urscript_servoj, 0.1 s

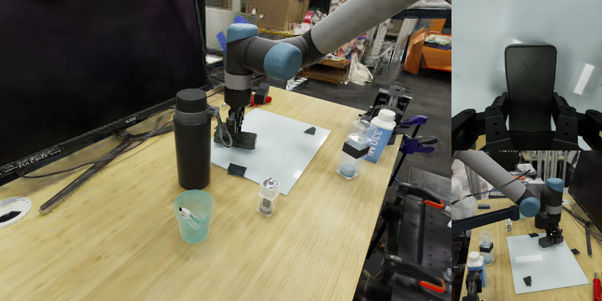R joints -193 -55 96 -131 -90 149, 654 -19 40, 0 0 -100, -30 95 0, 45. Camera 303 581 450, 45 -70 -56, -83 -56 4
servoj([-3.3765, -0.9653, 1.6711, -2.2789, -1.5731, 2.6012])
rq_move(121)

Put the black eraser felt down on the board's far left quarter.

servoj([-3.3550, -0.9458, 1.6484, -2.2700, -1.5726, 2.6219])
rq_move(181)
